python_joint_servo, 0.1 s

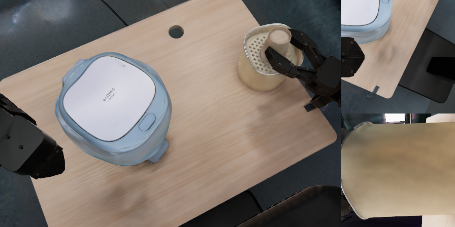R joints -16 -73 89 -76 101 78 -10, 410 -392 161, 90 43 9, -43 90 0, 59. L joints -137 51 -131 -115 33 -12 -79, 318 163 324, -21 -11 -97, -45 89 0, 0. Camera 157 30 835, 29 -15 -95, -45 -89 0
right.servo_j([-0.279, -1.267, 1.553, -1.327, 1.763, 1.363, -0.169])
right.gripper.move(0.059)
left.servo_j([-2.385, 0.883, -2.284, -2.014, 0.577, -0.216, -1.387])
left.gripper.move(0.000)

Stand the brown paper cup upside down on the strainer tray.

right.servo_j([-0.262, -1.256, 1.538, -1.315, 1.760, 1.365, -0.175])
right.gripper.move(0.056)
